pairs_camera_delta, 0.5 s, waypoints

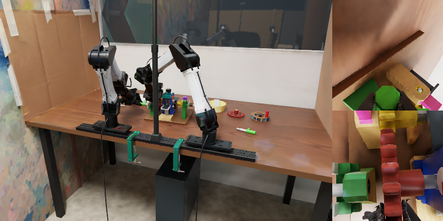R -58 -45 1435, 17 59 79, 95 12 -30, 11. L -158 -44 1492, 58 44 69, 19 -89 40, 17. Camera 575, 0 -93 -36

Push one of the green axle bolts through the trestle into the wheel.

R: position x=+0 y=+0 z=+0 grip=-11 | L: position x=+10 y=+0 z=-1 rotation rx=-0.6 ry=-0.4 rz=-0.3 grip=-17
